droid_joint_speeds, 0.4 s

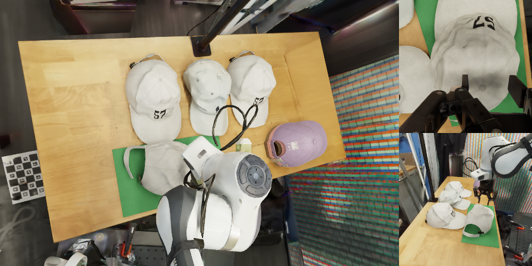R joints -24 -16 30 -151 10 137 -99, 412 32 166, 1 -3 -100, -99 -12 0, 50. Camera 383 292 886, 19 -35 -92, 15 -91 38

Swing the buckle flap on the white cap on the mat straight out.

[0.01, 0.00, 0.00, -0.01, -0.01, 0.02, 0.01, 0.41]
